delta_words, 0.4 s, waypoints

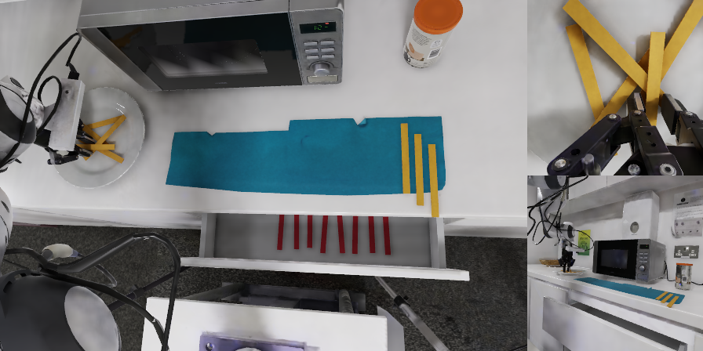R -552 690 241, 2 100 -2, -5 -2 -100, 24. Camera 714, -19 96 22, 98 20 0

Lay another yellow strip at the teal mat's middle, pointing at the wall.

R down 1 tipaway 0 close 24
